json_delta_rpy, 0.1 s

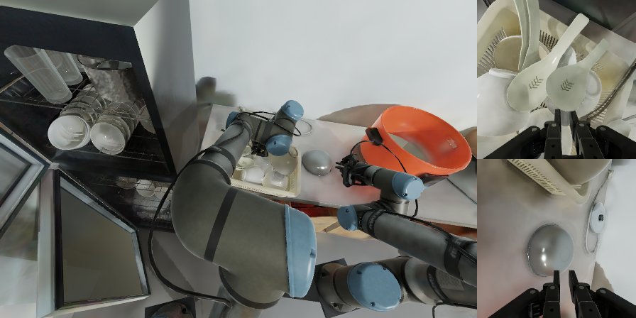R 431 -464 160, 71 -3 -71, 71 -4 71, 16. L 582 -102 130, 19 26 -95, 98 5 21, 15. Camera 88 148 838, 53 -20 -82, -20 -97 10

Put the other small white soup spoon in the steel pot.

{"left": {"position": {"x": 0.2, "y": -2.3, "z": 3.9}, "rotation": {"roll": -1.2, "pitch": -0.2, "yaw": 0.0}, "grip": 0.00}}
